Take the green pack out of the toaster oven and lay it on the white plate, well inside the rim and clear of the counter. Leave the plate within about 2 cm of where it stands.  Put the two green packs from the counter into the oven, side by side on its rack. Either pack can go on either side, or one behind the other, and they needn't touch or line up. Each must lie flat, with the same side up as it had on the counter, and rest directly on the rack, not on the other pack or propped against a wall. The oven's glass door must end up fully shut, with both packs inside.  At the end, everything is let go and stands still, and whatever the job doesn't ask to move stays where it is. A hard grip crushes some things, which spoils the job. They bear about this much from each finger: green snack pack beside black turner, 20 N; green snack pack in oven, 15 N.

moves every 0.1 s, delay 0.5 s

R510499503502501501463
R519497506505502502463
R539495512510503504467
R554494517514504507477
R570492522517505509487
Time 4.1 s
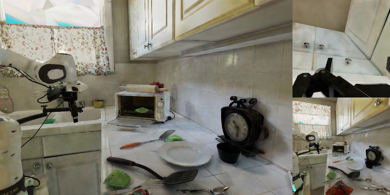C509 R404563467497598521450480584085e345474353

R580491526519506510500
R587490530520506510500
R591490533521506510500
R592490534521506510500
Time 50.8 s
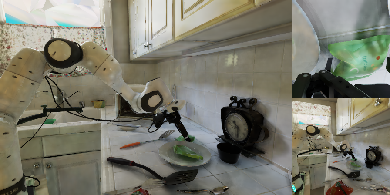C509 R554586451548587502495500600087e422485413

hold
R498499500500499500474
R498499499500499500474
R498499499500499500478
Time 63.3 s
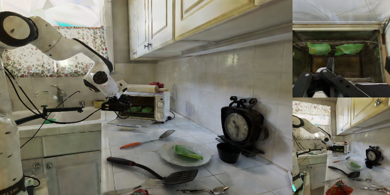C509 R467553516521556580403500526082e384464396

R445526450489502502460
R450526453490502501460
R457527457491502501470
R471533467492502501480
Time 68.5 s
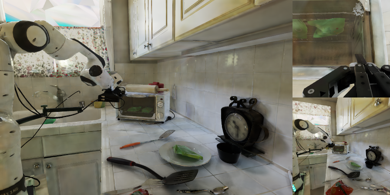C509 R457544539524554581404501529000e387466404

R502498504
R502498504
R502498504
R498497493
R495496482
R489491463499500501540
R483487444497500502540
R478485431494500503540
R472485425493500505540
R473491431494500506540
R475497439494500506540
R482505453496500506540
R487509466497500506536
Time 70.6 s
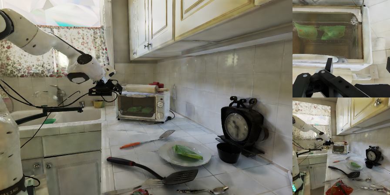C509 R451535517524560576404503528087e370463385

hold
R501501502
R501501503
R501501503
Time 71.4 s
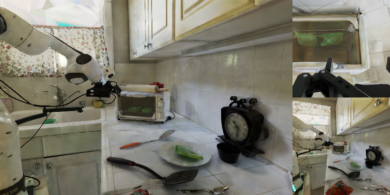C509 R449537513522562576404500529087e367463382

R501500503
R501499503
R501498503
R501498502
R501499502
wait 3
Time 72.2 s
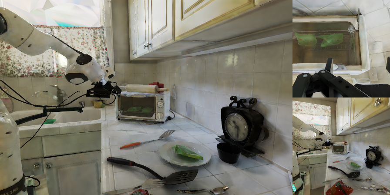C509 R449537513522562576404500528087e368463382

hold
hold
hold
hold
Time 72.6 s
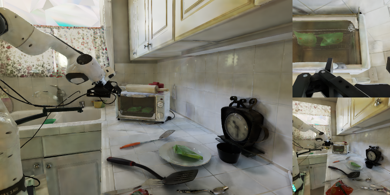C509 R449537513522562576404499528087e368463383

hold
hold
hold
hold
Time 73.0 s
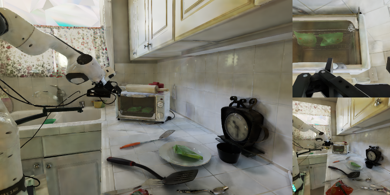C509 R449537514522562576404499528087e368463383

hold
hold
hold
hold
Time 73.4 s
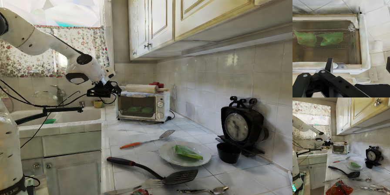C509 R449537513522561576404500528087e368463383

done
